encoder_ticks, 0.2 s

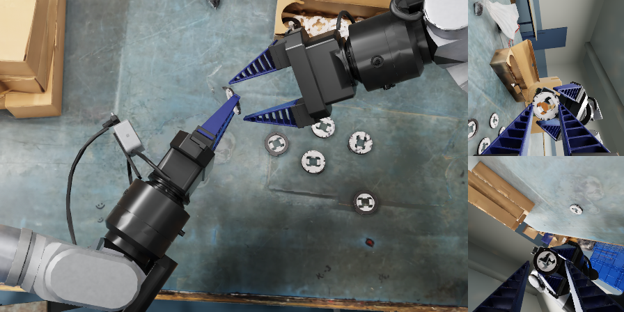R joints 87 -171 -99 -54 -165 73 -39, 446 15 167, -13 87 -47, -73 -41 -55, 53. L joints 105 154 81 -136 -45 70 -112, 438 31 162, 88 -48 3, -6 -6 100, 37. Camera 152 19 862, 29 1 -96, 5 -100 1
3042,102,919,1429,167,2876,1606,53,3242,3805,2969,501,1540,2840,771,37

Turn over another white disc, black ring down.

3019,132,936,1390,215,2853,1588,54,3206,3734,2955,446,1615,2797,816,0
